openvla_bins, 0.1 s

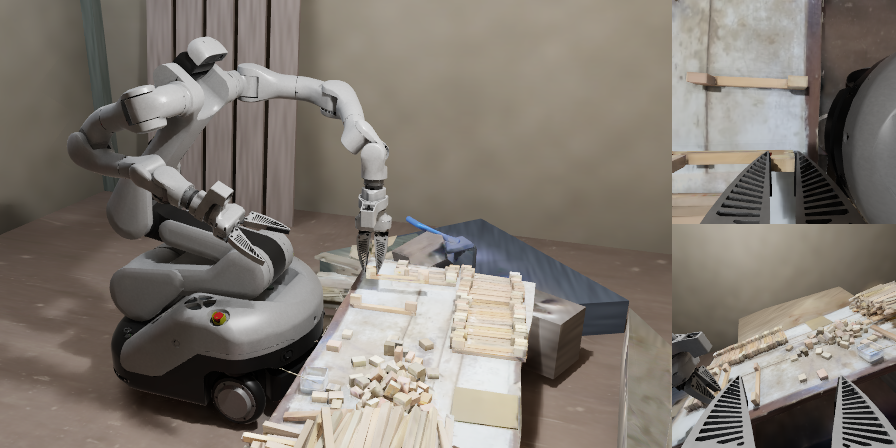R -159 55 1671, 87 48 -14, -43 58 -69, 119. L 104 127 1904, -1 96 27, -97 -7 22, 31. Camera 849, 0 -94 -34

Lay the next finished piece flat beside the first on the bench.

128 128 128 128 128 128 253 122 139 122 128 131 129 38
